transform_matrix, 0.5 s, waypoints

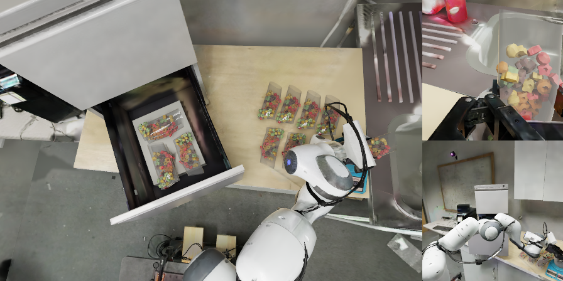R 617 -656 128, 21 -88 -43, -98 -22 -3, 60. Camera 438 -208 952, 24 12 -96, 3 -99 -11
matrix: 0.070 -0.976 0.207 0.617 -0.427 -0.217 -0.878 -0.656 0.901 -0.026 -0.432 0.128; gripper: 0.060

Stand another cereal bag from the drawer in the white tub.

matrix: 0.069 -0.971 0.227 0.627 -0.396 -0.235 -0.887 -0.658 0.915 -0.028 -0.401 0.127
